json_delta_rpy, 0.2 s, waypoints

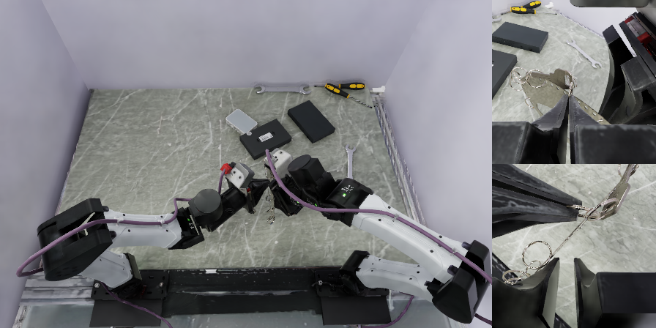R 185 -99 164, 44 51 -74, 72 -69 -5, 15. L 217 -63 207, 65 -76 3, -75 -64 18, 2. Camera -178 11 957, 52 -3 -86, -2 -100 2

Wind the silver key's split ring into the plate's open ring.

{"right": {"position": {"x": 21.1, "y": 1.7, "z": 21.4}, "rotation": {"roll": 6.3, "pitch": -8.9, "yaw": -3.8}, "grip": 0.19}, "left": {"position": {"x": -1.1, "y": 5.7, "z": -30.1}, "rotation": {"roll": -5.2, "pitch": 14.8, "yaw": 0.3}, "grip": 0.00}}
